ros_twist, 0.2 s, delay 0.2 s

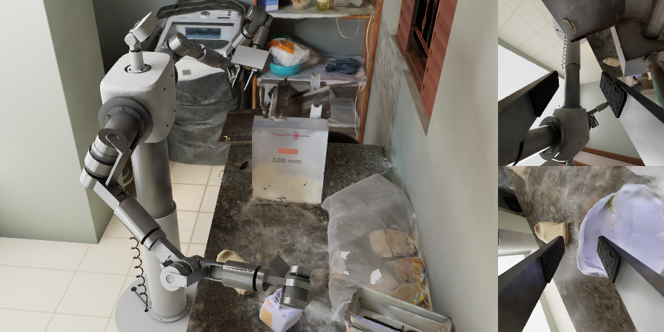R 530 -431 169, -15 56 -81, 72 -51 -48, 42. L 300 411 464, -31 -63 -71, 88 -47 3, 55. Camera 537 -1562 1411, -8 82 -56, 99 10 0

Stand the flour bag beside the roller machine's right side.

right_twist: {linear: {x: -0.012, y: 0.039, z: -0.064}, angular: {x: 0.00, y: 0.00, z: 0.00}}
right_gripper: {position: 0.037}
left_twist: {linear: {x: 0.000, y: 0.000, z: 0.000}, angular: {x: 0.00, y: 0.00, z: 0.00}}
left_gripper: {position: 0.055}
